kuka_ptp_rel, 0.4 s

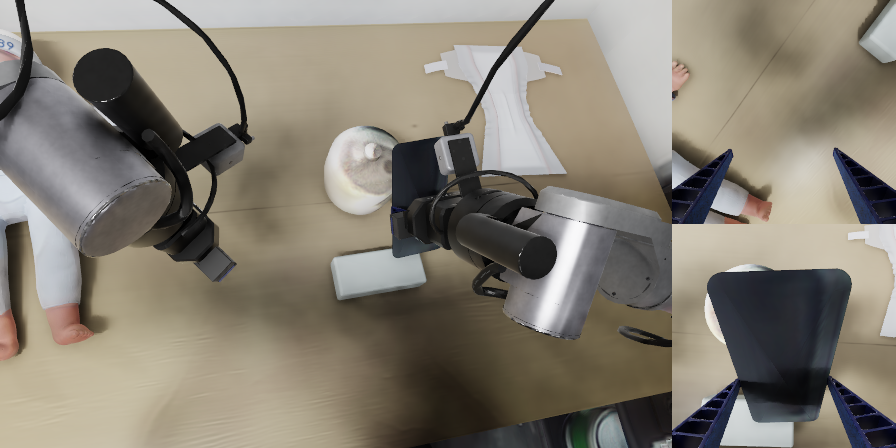R joints -50 -32 59 -120 -19 94 -22, 389 -41 143, 59 9 -81, 19 -98 3, 88. L joints -41 86 -45 -119 80 64 89, 339 281 168, 18 -18 -97, -72 -70 0, 102. Camera 152 199 709, 34 -18 -93, -7 -98 16

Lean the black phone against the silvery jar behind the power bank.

R: PTP_REL {A1 -0.75, A2 5.11, A3 2.75, A4 4.69, A5 6.67, A6 -1.05, A7 3.57}
R: GRIP(47.3)
L: GRIP(103.4)
